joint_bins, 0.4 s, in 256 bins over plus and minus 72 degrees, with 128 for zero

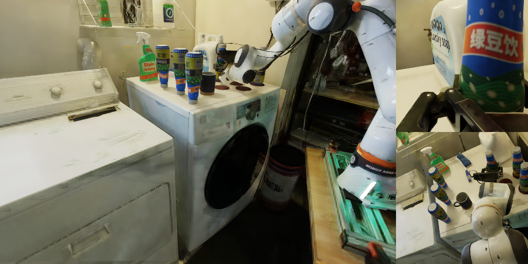R joints -23 35 -10 -92 -152 142 -14, 723 -484 93, 67 -74 -2, -74 -67 -4, 67. Camera 330 718 308, 35 -80 -49, -91 -42 4

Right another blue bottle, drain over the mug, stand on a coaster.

128 128 128 128 128 128 128 78
